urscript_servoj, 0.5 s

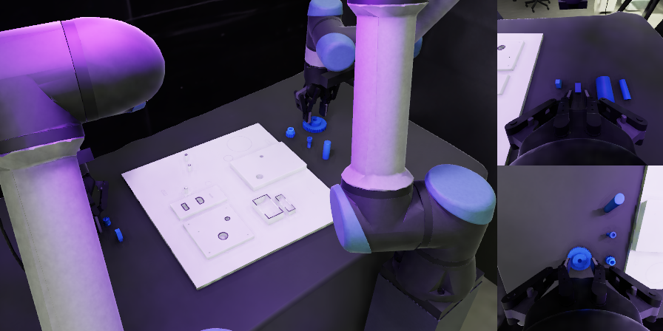R joints -214 -70 118 -138 -90 150, 493 -423 43, 0 0 -100, 8 100 0, 44. L joints -197 -53 90 -90 -95 172, 512 208 27, -60 9 -79, 13 99 0, 25. Camera -272 427 835, 59 -48 -65, -63 -77 0
servoj([-3.7322, -1.2259, 2.0650, -2.4086, -1.5705, 2.6215]) # right
rq_move(124) # right
servoj([-3.4394, -0.9200, 1.5704, -1.5723, -1.6652, 3.0070]) # left
rq_move(181) # left

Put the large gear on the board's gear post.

servoj([-3.4393, -0.9452, 1.5586, -1.5350, -1.6651, 3.0071]) # left
rq_move(182) # left
